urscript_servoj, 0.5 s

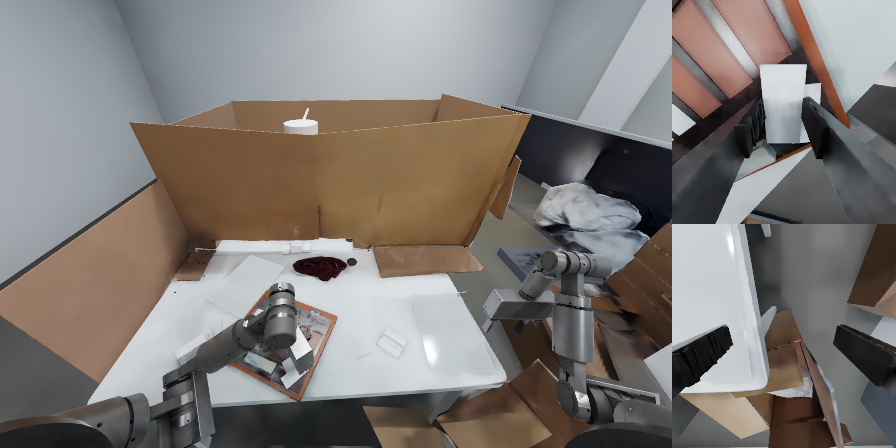R joints 120 -60 -69 -101 11 139 -7, 472 -536 58, -1 2 -100, -1 -100 -2, 96. L joints 52 98 -38 -91 -27 126 -24, 381 122 49, 0 0 -100, -82 -57 0, 33. Torso joints 0. Base. Camera 58 -2 767, 82 1 -58, 1 -100 0
servoj([2.0873, -1.0442, -1.2104, -1.7662, 0.1926, 2.4243, -0.1270]) # right
rq_move(1) # right
servoj([0.9089, 1.7133, -0.6572, -1.5927, -0.4726, 2.1957, -0.4228]) # left
rq_move(167) # left
set_torso([0.000])
set_base([0.000, 0.000, 0.0000])

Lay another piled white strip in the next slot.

servoj([0.8482, 1.6889, -0.8763, -1.3991, -0.3350, 2.1239, -0.6789]) # left
rq_move(186) # left
set_base([0.000, 0.000, -0.0001])
